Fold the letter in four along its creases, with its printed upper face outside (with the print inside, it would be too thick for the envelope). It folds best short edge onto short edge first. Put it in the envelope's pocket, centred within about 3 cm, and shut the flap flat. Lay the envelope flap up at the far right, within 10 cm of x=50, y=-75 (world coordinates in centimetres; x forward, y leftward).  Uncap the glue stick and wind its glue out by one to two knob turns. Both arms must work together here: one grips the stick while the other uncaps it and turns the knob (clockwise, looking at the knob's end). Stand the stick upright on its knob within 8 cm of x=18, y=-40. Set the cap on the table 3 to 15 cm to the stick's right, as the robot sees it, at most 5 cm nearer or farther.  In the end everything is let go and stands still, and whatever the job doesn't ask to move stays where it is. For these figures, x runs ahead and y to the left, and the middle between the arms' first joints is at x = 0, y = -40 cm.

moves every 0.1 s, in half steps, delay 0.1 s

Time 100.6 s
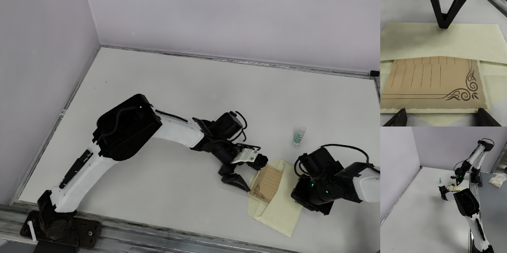C553 R574713341486596524417475550000 L545713356570557457448500415077

R502508498 L472460515
R502508498 L472442515
R502508498 L480442515496502496460
R502508498 L494440516498502494460
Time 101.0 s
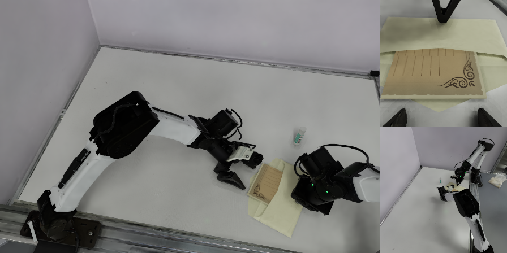C553 R574713341486596524417475550000 L541713358569558457448499415071

R502508498 L510438516498502490473
R502508498 L522436515500504488500
R502508498 L526434517500504486500
R502508498 L526434517500502484500
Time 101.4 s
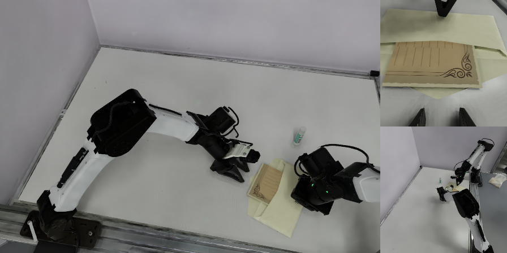C553 R574713341486596524417475550000 L540712359567560457448496414037

R502508498 L524440515500502484500
R502508498 L520446511500502486500
R502508498 L522446511500502484500
R502508498 L522446511500502484500
